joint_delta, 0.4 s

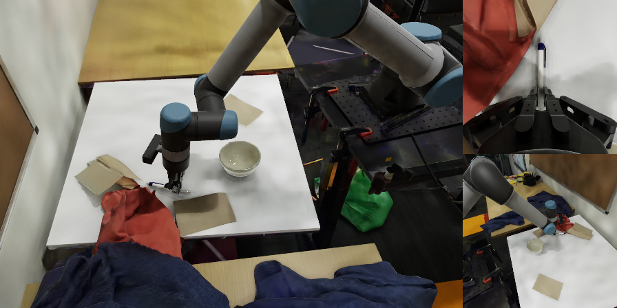R joints -187 -34 89 -150 -92 24, 708 31 29, 8 -5 -100, -53 -85 0, 10. Camera 758 761 912, -20 -66 -72, -96 29 0

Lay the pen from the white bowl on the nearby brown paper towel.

R508456539500499508490
